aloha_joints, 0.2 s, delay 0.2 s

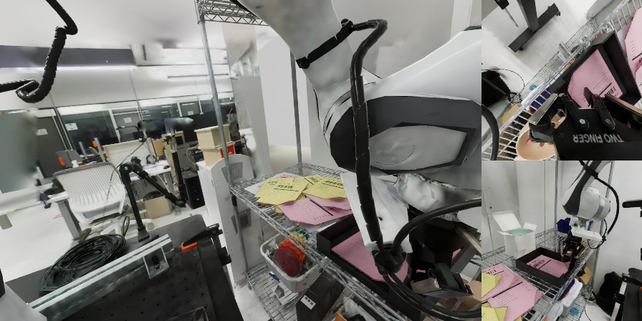R joints -16 42 2 -108 30 151 -2, 621 -132 45, 14 23 -96, 61 74 27, 44. Camera 308 -266 342, 32 92 -23, 92 -36 -16
[-0.282, 0.737, 0.028, -1.892, 0.516, 2.640, -0.036, 0.50]

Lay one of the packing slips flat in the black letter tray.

[-0.242, 0.627, -0.014, -1.925, 0.486, 2.567, 0.009, 0.50]
